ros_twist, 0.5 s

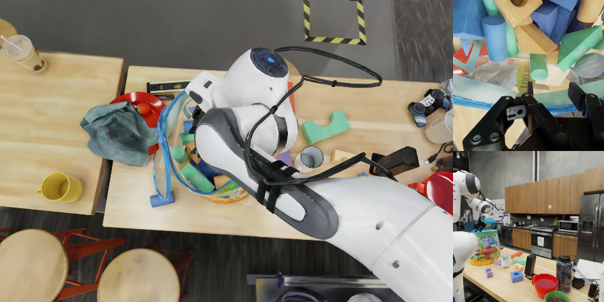R 493 493 280, -11 44 -89, -99 -13 6, 53. Camera 274 421 992, 26 -1 -97, -3 -100 0

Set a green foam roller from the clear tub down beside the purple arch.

twist: {linear: {x: -0.003, y: 0.013, z: -0.023}, angular: {x: -0.01, y: 0.00, z: 0.01}}
gripper: {position: 0.053}
